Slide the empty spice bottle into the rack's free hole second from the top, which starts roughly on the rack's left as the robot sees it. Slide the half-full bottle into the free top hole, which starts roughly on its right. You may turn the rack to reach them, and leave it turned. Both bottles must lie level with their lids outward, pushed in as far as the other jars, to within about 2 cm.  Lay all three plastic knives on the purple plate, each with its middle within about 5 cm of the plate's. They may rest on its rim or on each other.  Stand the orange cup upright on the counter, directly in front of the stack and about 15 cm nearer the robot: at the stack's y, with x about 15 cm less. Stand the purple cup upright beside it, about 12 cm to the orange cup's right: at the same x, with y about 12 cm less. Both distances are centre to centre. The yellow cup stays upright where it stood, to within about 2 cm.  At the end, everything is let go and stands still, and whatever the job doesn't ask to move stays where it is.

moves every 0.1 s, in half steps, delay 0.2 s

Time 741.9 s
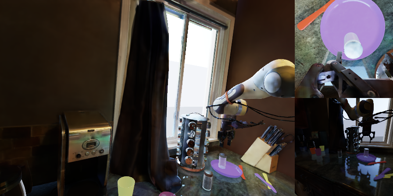C506 R639595479501600500410501457072e630488367

R493522525501506502500
R493522525501506502500
R493520525
R493514525
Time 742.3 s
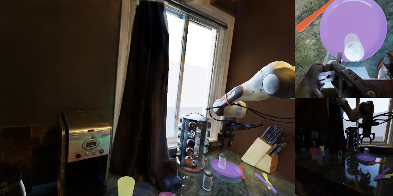C506 R640598479501600500409501458072e629489368

R493508525
R493504525
R491504526
R493502525
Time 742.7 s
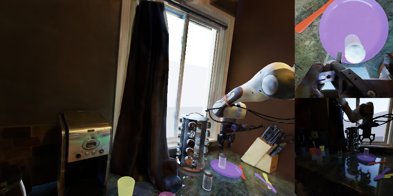C506 R640599479501600500409501459072e629490368

R495502521
R496502515
R497502507
hold
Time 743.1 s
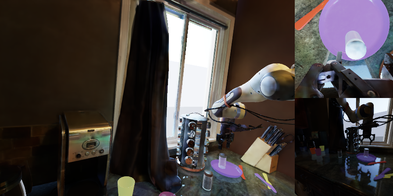C506 R639600482501600501408501460072e629491369

R498498497
R498496494
R498496494
R500496493
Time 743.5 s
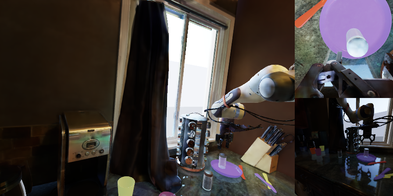C506 R639600483500600501408501460072e629492370

R498498494
R499498496
R499498496
R501498497
